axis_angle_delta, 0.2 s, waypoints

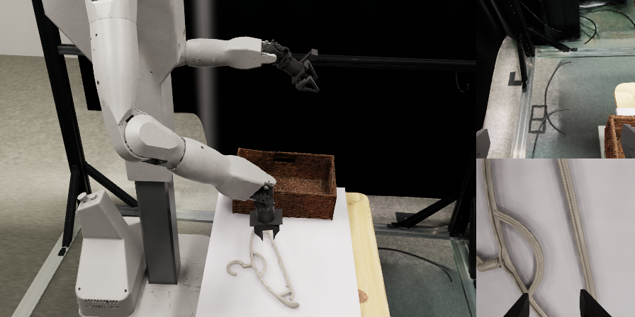R 428 -299 120, 10 8 -99, 99 2 11, 34. L 598 272 392, 80 4 -60, -3 -99 -11, 90. Base. Camera 393 -1547 1277, -4 82 -56, 100 5 0

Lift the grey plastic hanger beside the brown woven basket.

right position: -0.4 -0.2 -2.2; rotation: -0.40 0.36 0.84 7.2; gripper: 3.3
left position: 0.0 0.0 0.0; gripper: 8.9
base: 0.0 0.0 0.0
